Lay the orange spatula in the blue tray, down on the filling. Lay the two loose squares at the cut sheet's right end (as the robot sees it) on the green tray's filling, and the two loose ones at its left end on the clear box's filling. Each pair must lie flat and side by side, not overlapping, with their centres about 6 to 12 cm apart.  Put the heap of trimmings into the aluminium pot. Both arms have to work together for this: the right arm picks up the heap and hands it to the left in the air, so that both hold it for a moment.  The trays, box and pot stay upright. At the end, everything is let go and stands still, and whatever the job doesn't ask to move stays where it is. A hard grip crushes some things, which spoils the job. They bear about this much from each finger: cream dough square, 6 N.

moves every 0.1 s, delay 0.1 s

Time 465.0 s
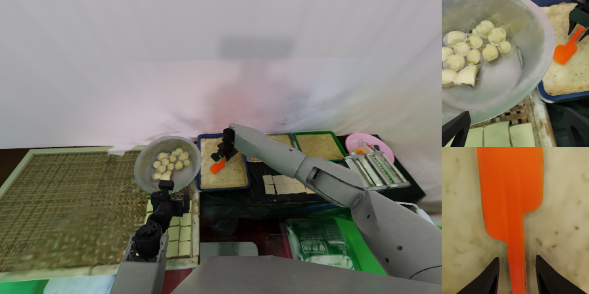C556 R510689355489599491432499573035e594616286 L460651296507562579600499492089e457631146 E500556

R508461498
R527468492500508498500
R543479487500515496500
R554493478499517495539
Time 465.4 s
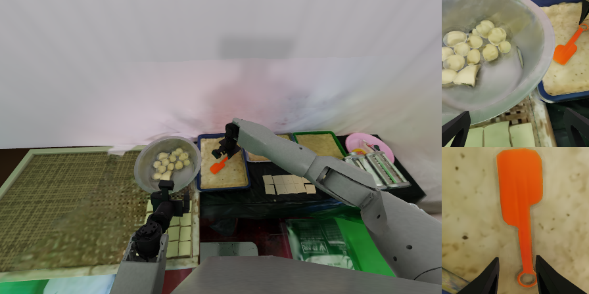C556 R514677352489599492437499578035e602614285 L460651296507562579600499492089e457631146 E500556

R557504472498516495539
R555506469498516495525e549491475
R553502471498516495506e547487476
R553498475499515495500
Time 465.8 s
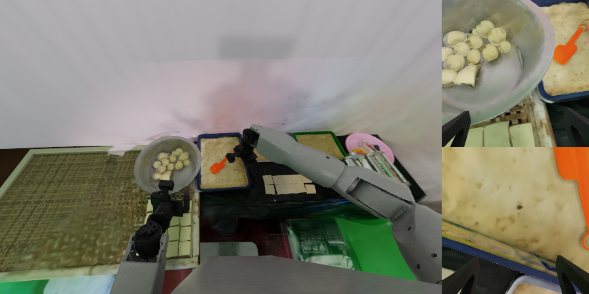C556 R535678341494599491457505590073e620612276 L460651296507562579600499492089e457631146 E500556

R554495479500516496500
R553498476500516496500
R552502472499516496500
R547508471498514496500
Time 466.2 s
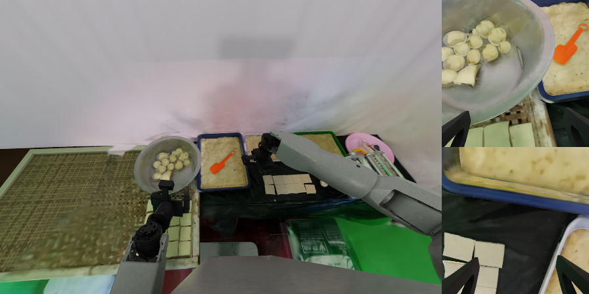C556 R555676334497600494479506598073e636608266 L460651296507562579600499492089e457631146 E500556

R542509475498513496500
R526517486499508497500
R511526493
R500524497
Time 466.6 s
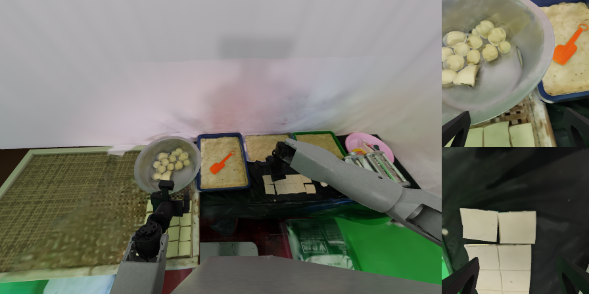C556 R570680328501600493495508600073e645606257 L460651296507562579600499492089e457631146 E500556

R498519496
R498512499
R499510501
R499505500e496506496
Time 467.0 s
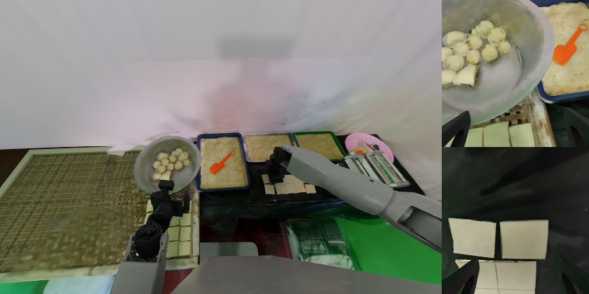C556 R570689327501600492494508600073e643609256 L460651296507562579600499492089e457631146 E500556

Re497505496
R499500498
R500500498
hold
